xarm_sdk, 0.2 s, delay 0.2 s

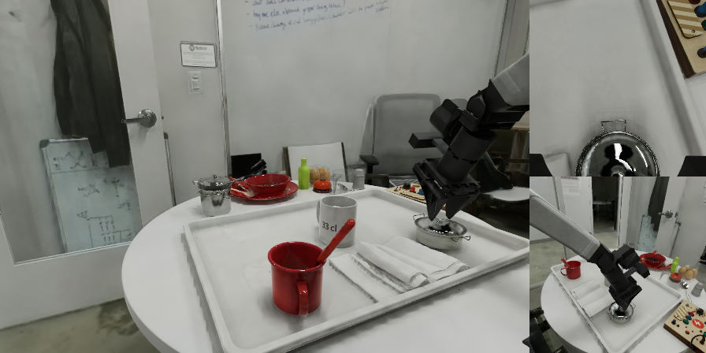R 368 -133 69, 48 -17 -86, -34 -94 0, 41. Camera 51 482 316, 85 -46 -25, -49 -87 -3
arm.set_servo_cartesian([367.6, -132.5, 68.9, 179.8, -30.5, -19.6])
arm.set_gripper_position(470)

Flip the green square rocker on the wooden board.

arm.set_servo_cartesian([380.3, -146.1, 123.9, 179.8, -39.0, -21.8])
arm.set_gripper_position(377)
